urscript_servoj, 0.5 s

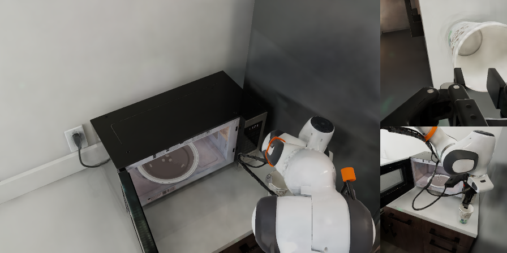R joints 2 18 -36 -117 23 139 39, 531 -326 177, 16 0 -99, 99 2 16, 28. Camera -77 287 1253, 66 -25 -71, -35 -94 0
servoj([0.0276, 0.3110, -0.6259, -2.0494, 0.4099, 2.4252, 0.6819])
rq_move(173)

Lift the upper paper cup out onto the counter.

servoj([0.0029, 0.3574, -0.5957, -2.0688, 0.4714, 2.4793, 0.6300])
rq_move(174)
